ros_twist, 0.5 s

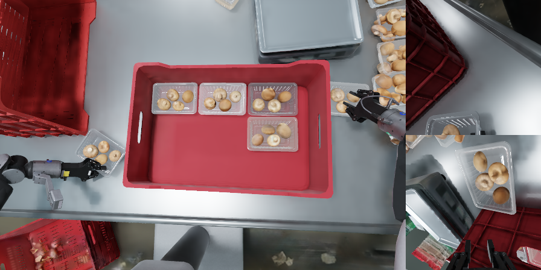R 541 -532 171, 61 28 -74, -78 39 -49, 26. L 329 274 43, 4 -73 -68, -73 45 -52, 7. Camera 304 -201 937, 17 12 -98, 2 -99 -12

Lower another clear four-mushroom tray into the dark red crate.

right_twist: {linear: {x: -0.062, y: -0.016, z: -0.162}, angular: {x: -0.33, y: 0.04, z: 0.44}}
right_gripper: {position: 0.026}
left_twist: {linear: {x: 0.000, y: 0.000, z: 0.000}, angular: {x: 0.00, y: 0.00, z: 0.00}}
left_gripper: {position: 0.004}
